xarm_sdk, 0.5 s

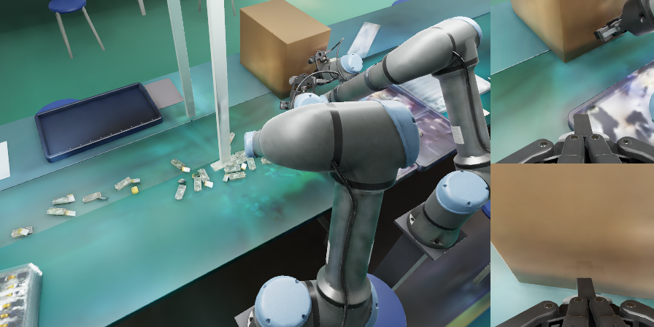R 787 -359 66, 71 12 -69, 17 -99 0, 0. L 555 -134 196, 67 -42 -62, -53 -85 0, 0. Camera -161 495 956, 56 -33 -76, -50 -87 0
right.set_servo_cartesian([786.7, -359.0, 66.4, 179.8, -46.2, 9.9])
right.set_gripper_position(5)
left.set_servo_cartesian([555.4, -134.2, 195.5, -179.8, -52.0, -32.5])
left.set_gripper_position(3)

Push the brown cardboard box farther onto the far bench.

right.set_servo_cartesian([787.3, -359.2, 23.7, 179.9, -45.9, 9.8])
right.set_gripper_position(0)
left.set_servo_cartesian([555.4, -134.2, 195.6, -179.7, -52.0, -32.5])
left.set_gripper_position(2)
